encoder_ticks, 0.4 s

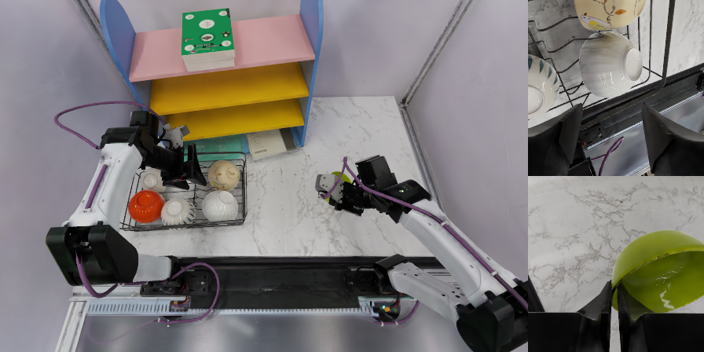R joints 21 58 44 -47 -21 -52, 204 -184 133, 29 51 -81, 95 -23 20, 5. L joints 3 81 74 -70 28 1, 251 238 195, 21 -46 -86, -7 -88 46, 62. Camera -109 14 859, 50 3 -87, 0 -100 -3
2287,2708,2552,1516,1807,1453,5,2077,2966,2891,1252,2366,2056,62

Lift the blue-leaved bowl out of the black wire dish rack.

2254,2766,2553,1414,2003,1317,0,2090,3028,2909,1173,2148,2159,61
